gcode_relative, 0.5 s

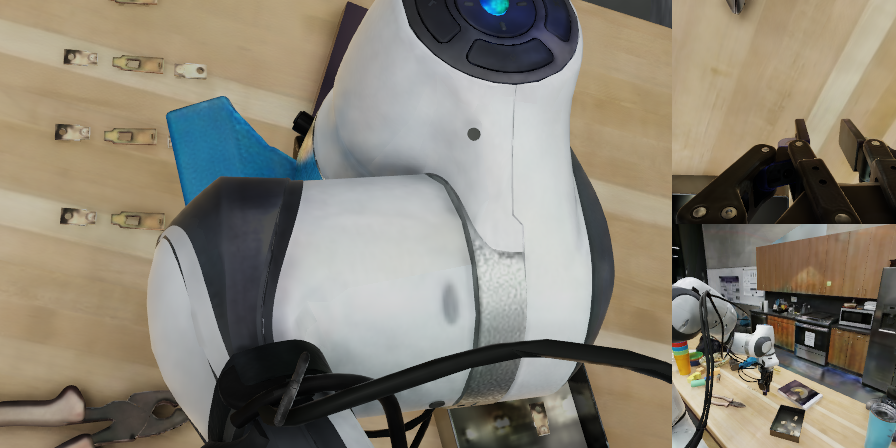R 447 41 68, -6 -3 -100, 99 16 -6, 29. Camera 297 206 695, 27 -27 -92, -7 -96 26

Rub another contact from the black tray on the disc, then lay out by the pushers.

G91 G1 X-47.6 Y-108.9 Z-15.8 A0.0 B0.3 C11.2 S29.9
